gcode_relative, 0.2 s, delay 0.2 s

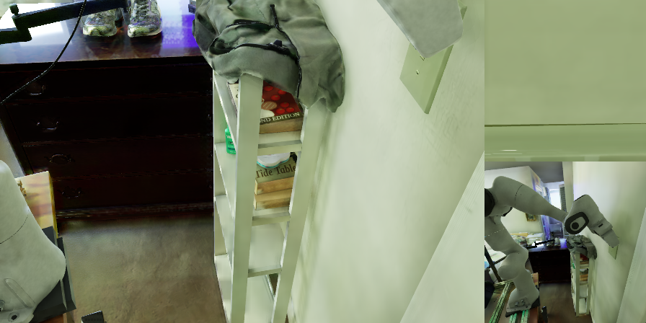R 525 -192 420, 53 -18 -83, -33 -94 -1, 0. Camera 174 -517 622, 30 69 -66, 92 -40 0

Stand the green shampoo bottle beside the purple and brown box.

G91 G1 X-11.7 Y3.8 Z1.3
